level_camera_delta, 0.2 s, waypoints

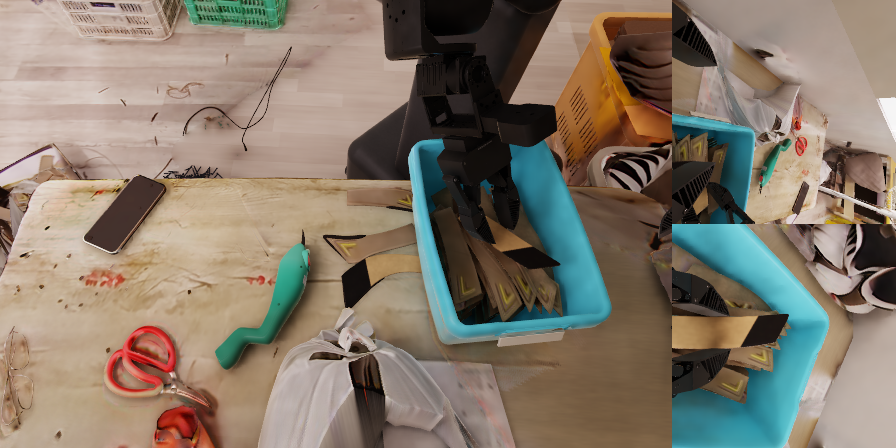R 239 571 282, 40 73 -56, -81 0 -58, 37. L 335 404 138, -78 57 -26, -30 2 95, 94. Camera 723, 0 89 45, 100 0 0

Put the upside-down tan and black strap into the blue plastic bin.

R503510501501499501513
